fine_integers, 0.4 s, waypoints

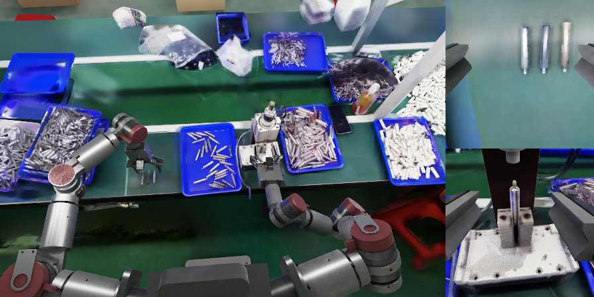R 489 -239 195, 91 -4 -42, -5 -100 -1, 58. L 464 255 87, -16 -6 -99, 6 100 -7, 81. Camera -16 -35 1322, 42 -3 -91, -8 -100 -1
48872,-23886,19496,26319,-761,16798,5760,46412,25484,8723,-914,-29840,982,8123

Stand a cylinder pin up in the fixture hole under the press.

47735,-23837,20310,26334,-763,16759,8260,46388,25448,8704,-764,-29826,1024,8260
